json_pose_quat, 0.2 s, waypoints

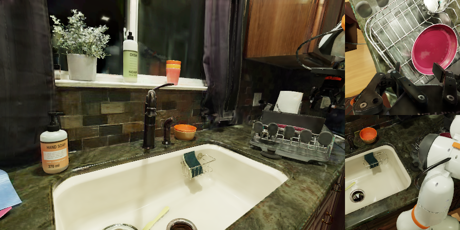R 403 -427 213, 16 20 -97, 96 -25 11, 70. Camera 119 603 295, 82 -54 -19, -54 -84 7
{"arm": {"position": [0.403, -0.427, 0.213], "rotation": [0.030, -0.782, -0.610, -0.125], "gripper": 0.070}}

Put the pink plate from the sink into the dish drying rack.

{"arm": {"position": [0.400, -0.427, 0.221], "rotation": [0.032, -0.786, -0.605, -0.121]}}
